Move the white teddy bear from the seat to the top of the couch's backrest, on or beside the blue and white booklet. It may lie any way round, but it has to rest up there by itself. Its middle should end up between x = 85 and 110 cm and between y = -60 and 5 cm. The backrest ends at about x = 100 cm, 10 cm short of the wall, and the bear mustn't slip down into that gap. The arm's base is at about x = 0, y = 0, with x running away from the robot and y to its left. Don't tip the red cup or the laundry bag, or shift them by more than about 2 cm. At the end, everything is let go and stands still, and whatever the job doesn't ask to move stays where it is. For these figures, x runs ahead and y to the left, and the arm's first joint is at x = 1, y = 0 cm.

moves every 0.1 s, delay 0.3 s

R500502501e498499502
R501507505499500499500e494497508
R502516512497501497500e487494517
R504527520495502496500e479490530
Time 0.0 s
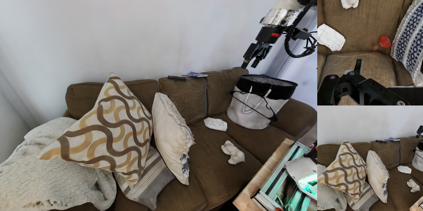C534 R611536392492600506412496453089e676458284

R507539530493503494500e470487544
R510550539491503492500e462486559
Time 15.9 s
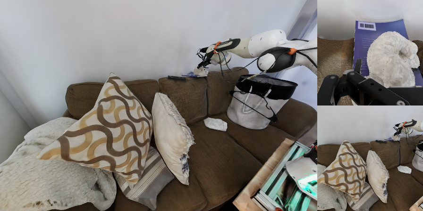C534 R609569539472570566586487550089e640512382

R505501482498499497500
R504503485498499497500
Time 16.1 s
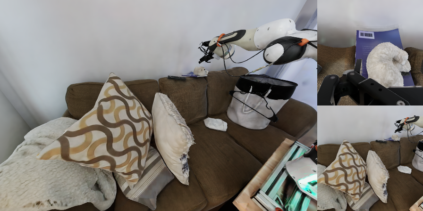C534 R608559537471569566586488550089e640506380

R504500488
R504498489
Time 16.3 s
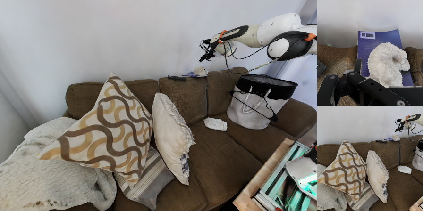C534 R608560535471570565585488551089e640503379

R504502491
R505508493
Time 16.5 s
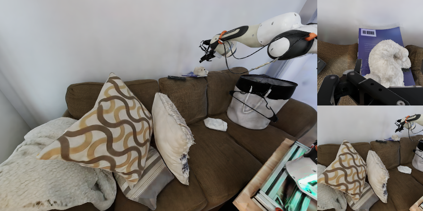C534 R608560535472571565585487551089e640502378

R504511495
R503510498
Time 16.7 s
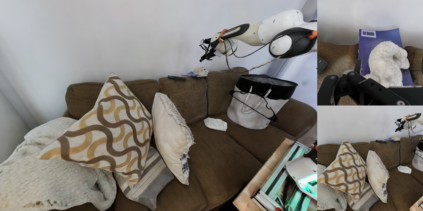C534 R608557534472571565584486552089e639500377

R501506501
R499501503
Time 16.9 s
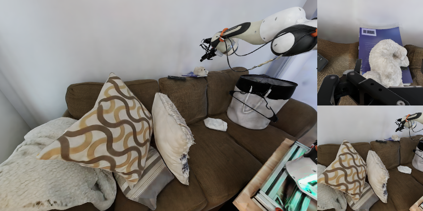C534 R609558532472572564584487552089e639499376

R498498503
R498498503
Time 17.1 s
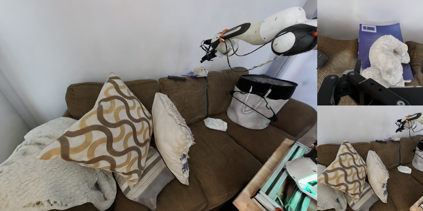C534 R610560532473572563585487552089e639498376

R498498503
R499499503
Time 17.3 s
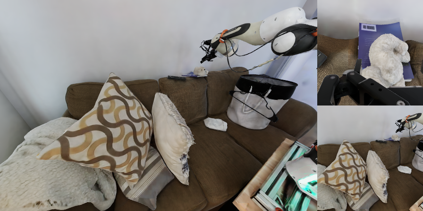C534 R610560532473572563585487551089e639498376

R499499503
R499499503
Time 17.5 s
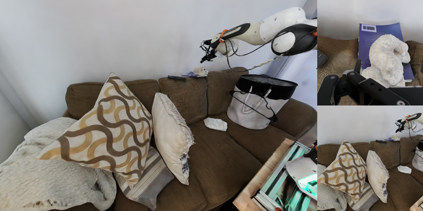C534 R610560532473572564585487551089e639498376

R499499503
R499499503
R499500503
R500501502
